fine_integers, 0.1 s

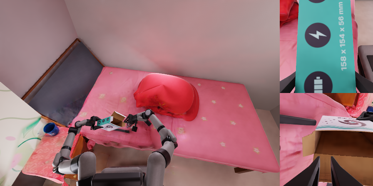R 463 20 159, 0 81 -59, -13 58 80, 16. L 453 225 144, 5 -93 -37, -100 -2 -7, 57. Camera -41 -69 1214, 62 -3 -79, -3 -100 2
46255,2026,15941,-1861,27385,13987,1599,45290,22541,14447,14815,-15211,10795,5656

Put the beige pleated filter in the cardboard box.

45731,130,15108,-3168,27924,11695,5362,45279,22517,14432,14811,-15193,10797,5210
